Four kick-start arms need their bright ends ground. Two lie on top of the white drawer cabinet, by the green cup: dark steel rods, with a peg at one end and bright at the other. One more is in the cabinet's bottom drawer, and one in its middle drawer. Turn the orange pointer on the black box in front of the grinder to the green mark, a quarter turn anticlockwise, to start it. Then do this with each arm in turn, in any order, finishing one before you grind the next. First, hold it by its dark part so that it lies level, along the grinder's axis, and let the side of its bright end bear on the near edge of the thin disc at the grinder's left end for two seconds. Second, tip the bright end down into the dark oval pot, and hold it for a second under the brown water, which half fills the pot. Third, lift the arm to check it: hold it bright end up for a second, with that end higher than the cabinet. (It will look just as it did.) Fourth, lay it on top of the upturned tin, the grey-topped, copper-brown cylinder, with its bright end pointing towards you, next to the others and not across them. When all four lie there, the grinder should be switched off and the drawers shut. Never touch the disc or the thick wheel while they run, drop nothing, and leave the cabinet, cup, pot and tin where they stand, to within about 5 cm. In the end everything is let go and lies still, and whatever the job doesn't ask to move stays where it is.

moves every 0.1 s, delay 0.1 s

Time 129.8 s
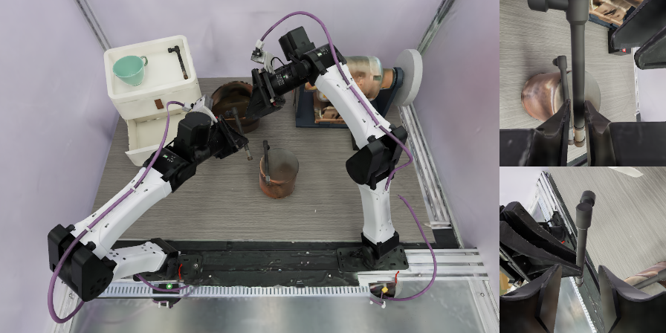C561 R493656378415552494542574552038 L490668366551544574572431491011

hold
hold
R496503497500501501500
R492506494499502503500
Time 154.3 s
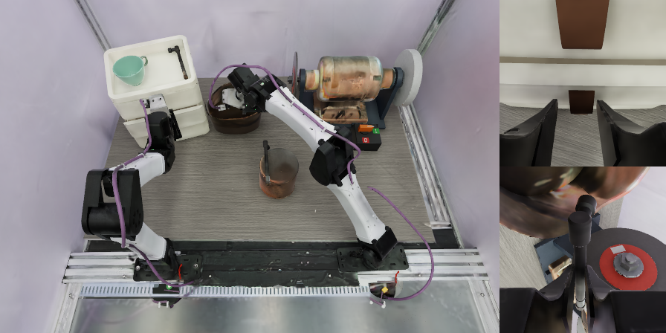C561 R508689419503577564504436577011 L421700405476536590597500526037

R501496503 L499493515504501502500
R501497503 L498494515504501501500
R500498502 L498494515503501501500
L497495515503501501500
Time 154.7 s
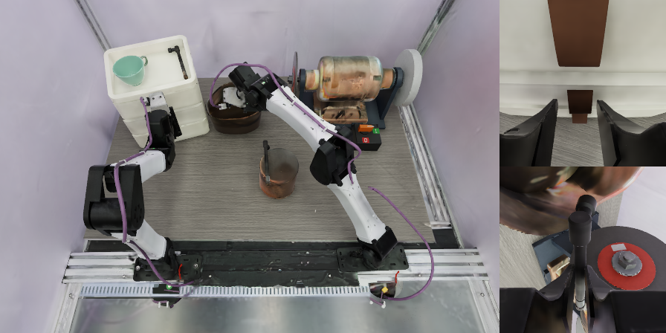C561 R509688419503577564504436577011 L420700407476535591597499526037

L498495513503501501500
L499496509502501501500
L499496508
L500495508
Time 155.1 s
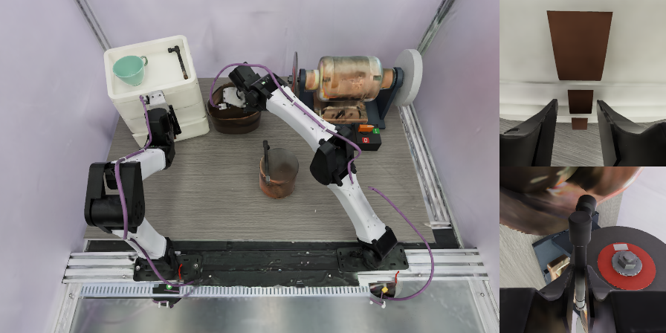C561 R509688419503577564504436577011 L420700408476534591597499526037

L499496508
L500496507
L500496506
L500496504
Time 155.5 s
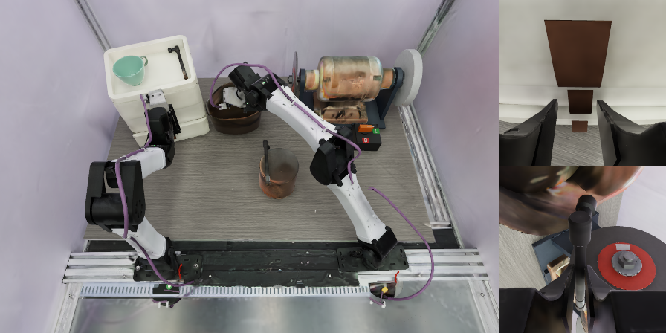C561 R509688419503577564504436577011 L419700409476534591597500526037

L500496503
L501496503
L501496502
L501496502
